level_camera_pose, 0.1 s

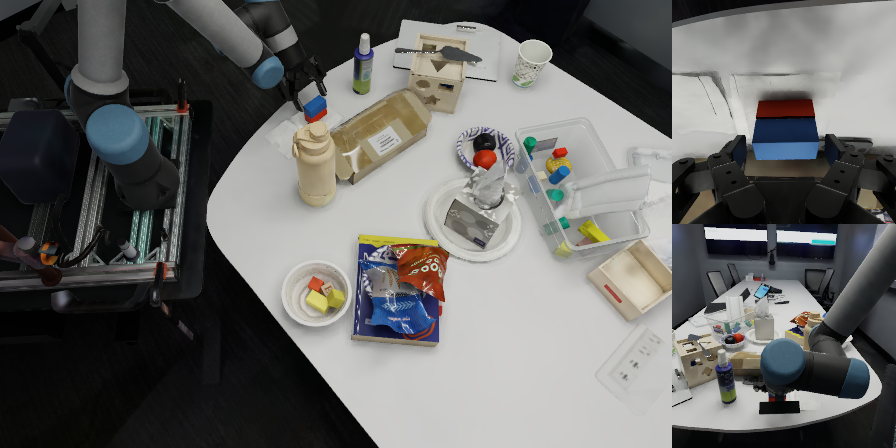R -66 1053 919, 41 80 -44, 73 0 68, 71. Camera 1116, 0 89 46, 100 0 0
R484763480541580456573500568071

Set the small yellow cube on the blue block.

R480754483540581458573500568071
